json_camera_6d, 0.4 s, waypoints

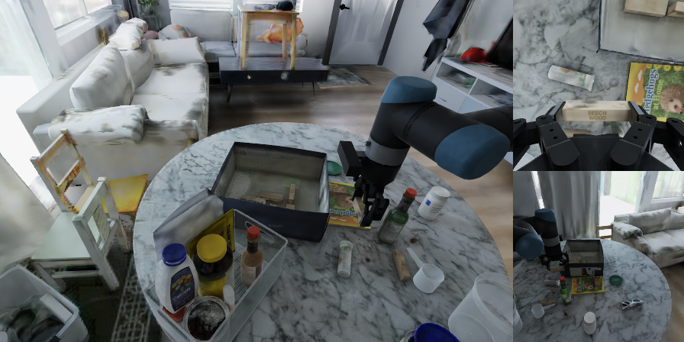R 246 90 619, -4 79 62, 5 -61 79, 70. Camera 585, 4 -78 -62
{"arm": {"position": [0.246, 0.090, 0.619], "rotation": [-0.998, -0.065, 0.017, 0.053, -0.615, 0.787], "gripper": 0.070}}

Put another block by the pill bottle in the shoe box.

{"arm": {"position": [0.167, -0.039, 0.637], "rotation": [-0.994, -0.095, 0.056, 0.103, -0.610, 0.786], "gripper": 0.030}}
